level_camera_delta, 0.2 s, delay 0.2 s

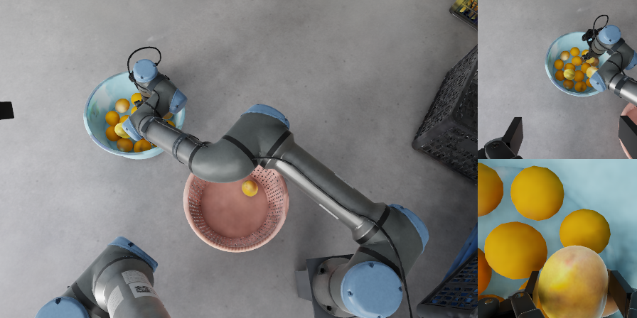R -283 1243 642, -10 99 10, 84 2 54, 66. L -416 545 263, -5 88 48, 100 1 10, 88. Camera 1323, 5 95 32, 100 -5 0

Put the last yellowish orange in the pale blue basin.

R501478498500500500521
